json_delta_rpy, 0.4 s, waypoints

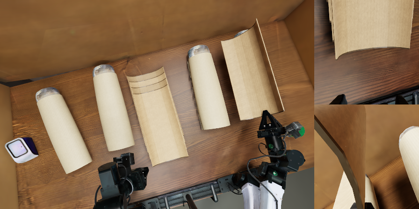R 279 -370 256, 99 -13 -6, -14 -80 -58, 2. L 201 165 242, 17 -49 -86, 0 -87 50, 30. Camera 313 70 1034, 15 -4 -99, -28 -96 0

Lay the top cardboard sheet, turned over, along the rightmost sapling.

{"right": {"position": {"x": -2.7, "y": -74.3, "z": 7.0}, "rotation": {"roll": -16.6, "pitch": -1.3, "yaw": -1.5}, "grip": 0.00}, "left": {"position": {"x": -0.1, "y": -0.2, "z": 0.2}, "rotation": {"roll": 0.0, "pitch": -0.1, "yaw": -0.1}, "grip": 0.30}}
